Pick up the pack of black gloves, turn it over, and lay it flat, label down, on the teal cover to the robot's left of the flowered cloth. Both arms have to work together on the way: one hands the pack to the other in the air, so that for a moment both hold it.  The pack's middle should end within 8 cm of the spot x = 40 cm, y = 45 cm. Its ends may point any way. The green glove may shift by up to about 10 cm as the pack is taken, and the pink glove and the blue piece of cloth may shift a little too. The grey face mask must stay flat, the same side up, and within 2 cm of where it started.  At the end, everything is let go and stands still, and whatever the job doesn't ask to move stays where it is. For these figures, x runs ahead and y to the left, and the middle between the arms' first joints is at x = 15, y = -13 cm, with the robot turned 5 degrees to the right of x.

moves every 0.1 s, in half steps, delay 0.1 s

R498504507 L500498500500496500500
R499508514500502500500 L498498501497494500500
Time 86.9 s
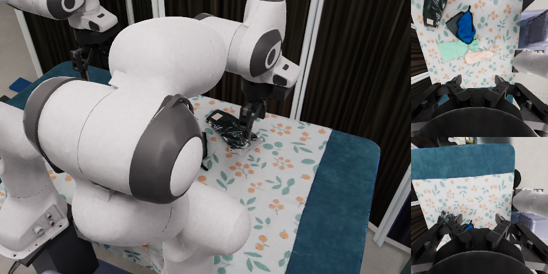C542 R530662436499600498452498412085e473575334 L419660497499600500452500412085e364576393

R496518529500506500500 L496496501496484498500
R492530546500508500500 L493494504493474498500
R488544566498512501500 L490490503489464496500
R485556581498516501500 L487488503483456496500
R487546569497514503500 L488490502485466497500
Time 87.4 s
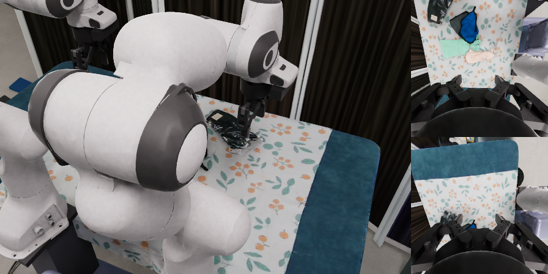C542 R530665442501600500449500414085e475574338 L419659498501600499462499407085e365575393

R487548574497514503500 L490492503485464497494
R488550578497516503500 L491492505483462499494
R488544576498514504500 L493494504483464499500
R486550583498516504494 L491492505482464497500
R487554587498516504494 L491492505482462497500
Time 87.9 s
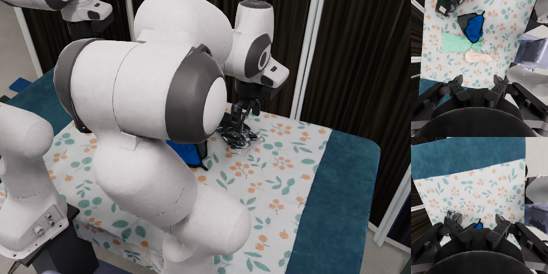C542 R528673453501600500442500418084e480569351 L417657498504600494483494402079e367575393

R488552581497516503500 L493492504483464496500
R486556585497516503500 L491490505483462496495
R484558590498518504500 L491490505482460497495
R486552583500516503500 L493490504483464499500
R486556585497516503500 L491490505483462499500
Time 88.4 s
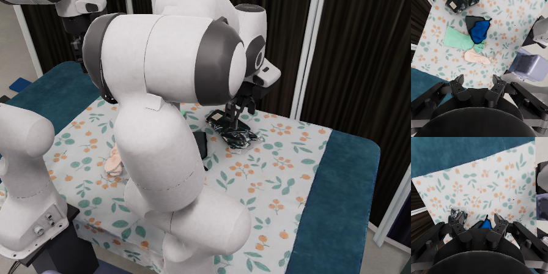C542 R526681466501600500436500424079e487568365 L415655499509599488504488401074e369574395

R487558587497516503500 L493490504482460497500
R489554583498516501500 L493492504483464496500
R492556586497516500495 L491490505483462496500
R492560589497516500495 L491490505482462497500
R493556582497514500500 L493490504482464497500
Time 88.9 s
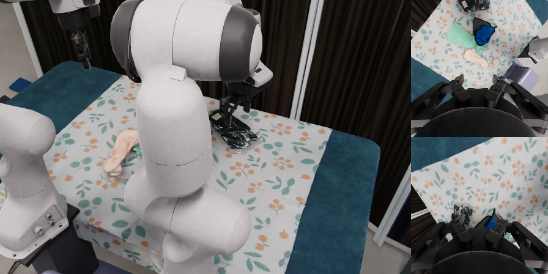C542 R524690481499600500428499431074e494569381 L413653500515598484528480406074e371573396

R492558586499514498500 L494490505482462497494
R492560589499516498500 L494490505483460496494
R493556582499514498500 L494490505483464496500
R492560586499516498500 L491490505483464496500
R492562589499516498500 L490488503483462496500
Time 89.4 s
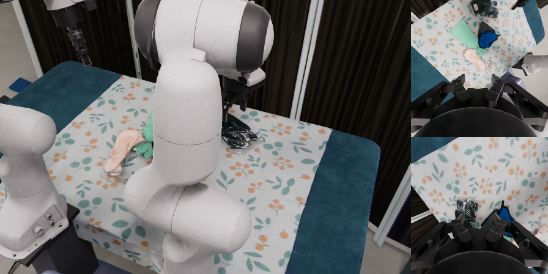C542 R522698494499600500422500437074e500574395 L411651501521596482547474416068e372573397

R492558583499514498500 L493490504483464496500
R493562585499514498500 L493488504483462496495
R493566587499514498500 L493488504480460496495
R498560578499512498500 L493488504483464496500
R498562575499510498495 L491488505483466496500
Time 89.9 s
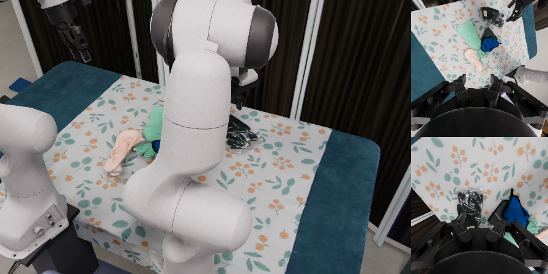C542 R520705506499600500418499443074e504580406 L410650502527594481562468429063e373573396

R500560568499508498495 L493490504483466496500
R502556561499508498500 L493490504483468496500
R503544550500506497500 L497492503486476496500
R504540541499504496500 L497494503487480498500
R504534536 L498494501487482498500
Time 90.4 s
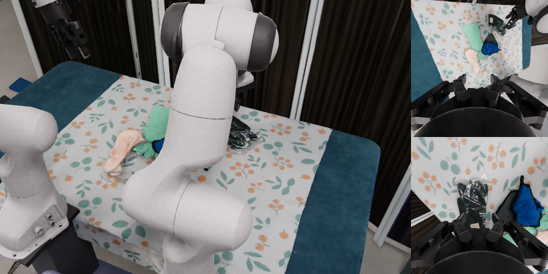C542 R518713515498600500416498446069e506588416 L408648503532593482573463443063e375573396

R503532531 L498494501487482498500
R503530529499504496500 L498494501489484496500
R504528526 L498494501489486496500
R504524520 L498496501490490498500
R506524519 L498496501490490498500
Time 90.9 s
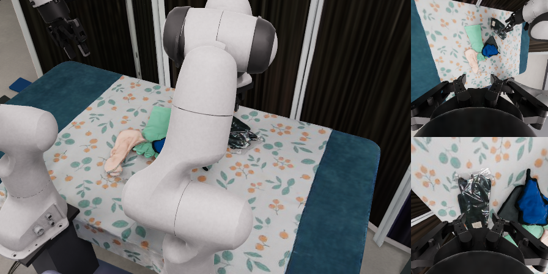C542 R518717520498600500415499447069e507591420 L408647503535592482578461451063e375573396

R504524517 L498496501490490498500
R504524517 L500496500490490498500
R505522515 L500496500492494497500
R505518512 L500496500493496498500
R505516509 L500498500493496498500
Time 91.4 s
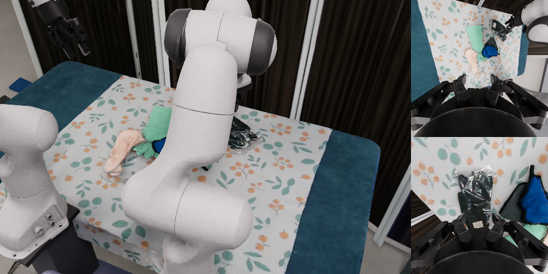C542 R518719521498600500415499447069e507593422 L408647503536592482579460454063e375573396

R505512506 L500498500493498498500
R504512505 L500498500493498498500
R501508504
R501504502
hold
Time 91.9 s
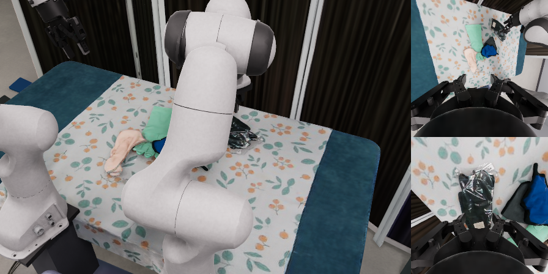C542 R518720522500600500415500448069e507594423 L408647503537591480579458457063e376572397

hold
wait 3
R503510497
R506522498500498500500
R509536498
R507542499
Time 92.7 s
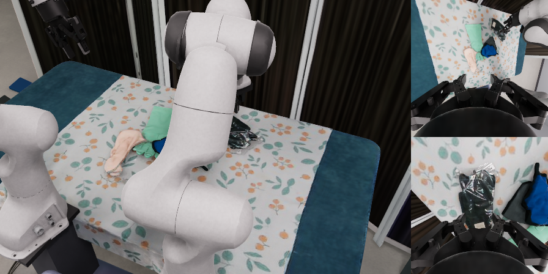C542 R519721522500600499415500448069e507595424 L408647503537590479579457457063e376572398

R504544502501496502500
R503538503
R502530506
R502524506
R504522507
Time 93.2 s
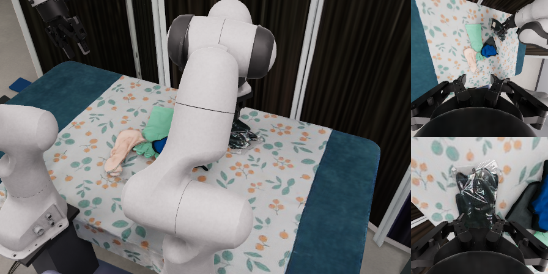C542 R520728521500600499415500448069e508598426 L408647503537590479579457457063e376572398

R502522506
R502520506
R502514506501496502493
R502510506501496502493
R502504506501496502495
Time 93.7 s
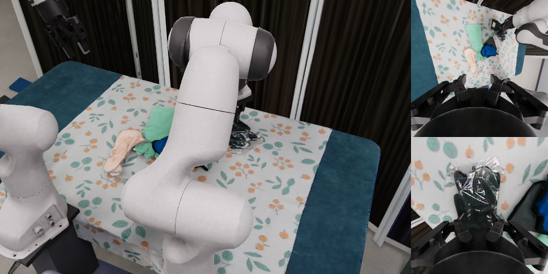C542 R520731522500600499415499448064e509600427 L408646503537591479579458457063e376572398

R501504504
R501504504
R501504504
R501504504
R500504503
R501504502
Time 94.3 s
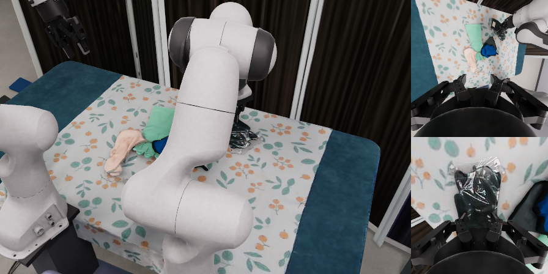C542 R520731522500600499416500447062e509600427 L408647503537590479579457457063e376572398

hold
R500500500501500502487
R500500500501502502487
R500500500500502500490
hold
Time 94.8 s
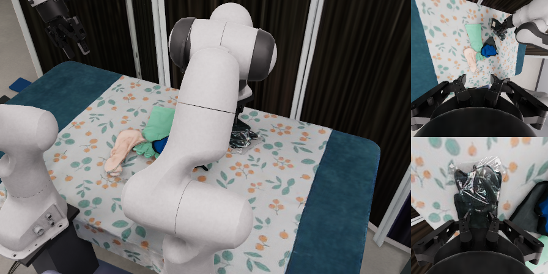C542 R520732522500600500416500446049e509600428 L408647503537590479579457457063e376572398

hold
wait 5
R499500498500500500460
R499500498500500500460
R499500498500500500460
R497502497500500500462
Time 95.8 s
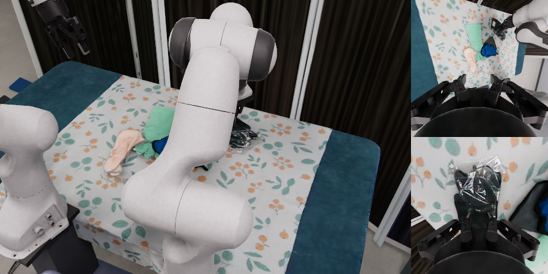C542 R520731523500600500416500446038e509600428 L408647503537590479579457457063e376572398

R497502497500500500462
R497502497500500500462
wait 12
R497494497
R497488497
R497470497 L500502500
R497452497
R492422497503498503490
R486396493507496505490
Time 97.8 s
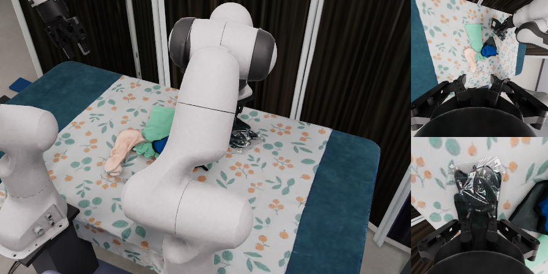C542 R520731523500600500416500446038e509600427 L408647503537591479580457457063e376572398

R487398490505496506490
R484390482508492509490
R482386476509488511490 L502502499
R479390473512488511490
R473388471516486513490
